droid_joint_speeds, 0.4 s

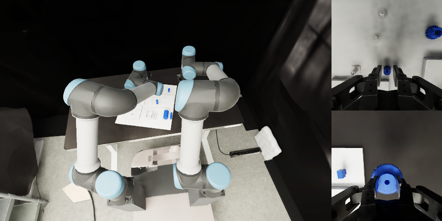R joints -187 -61 91 -120 -90 6, 657 -191 102, 0 0 -100, -21 -98 0, 31. L joints -205 -56 95 -129 -90 -12, 642 105 32, 0 0 -100, -21 -98 0, 22. Camera -170 -14 1076, 53 -2 -85, -7 -100 -2

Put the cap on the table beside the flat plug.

[-0.19, 0.07, 0.23, -0.30, 0.00, -0.19, 1.00, 0.00, 0.00, 0.00, -0.01, 0.00, 0.00, 1.00]
